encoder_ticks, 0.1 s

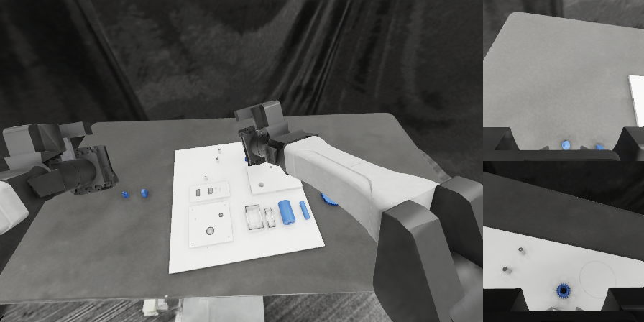R joints 19 127 99 -15 0 0, 540 -61 59, 69 25 -67, 34 -94 0, 27. L joints 10 103 74 -16 0 0, 459 328 94, 70 12 -70, 17 -99 0, 38. Camera 157 -11 544, 61 -2 -79, -6 -100 -2
2267,3489,3172,1883,2043,2044,27,2158,3221,2891,1869,2052,2047,38

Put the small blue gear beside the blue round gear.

2268,3524,3207,1884,2044,2045,35,2158,3221,2891,1869,2052,2047,38
